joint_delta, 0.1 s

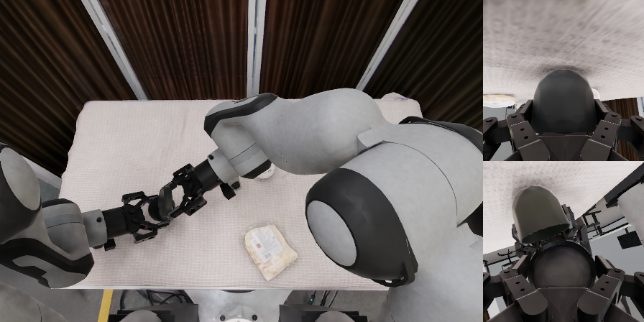R joints 12 29 19 -126 76 115 6, 335 186 114, -46 82 -33, -87 -35 35, 79. L joints 8 18 21 -159 -86 110 -49, 328 221 45, 37 -81 -45, 91 42 0, 69. Camera 110 -4 879, 41 0 -91, 0 -100 1

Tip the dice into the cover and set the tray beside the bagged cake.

R527411486451442573653460 L495499498497494512501516
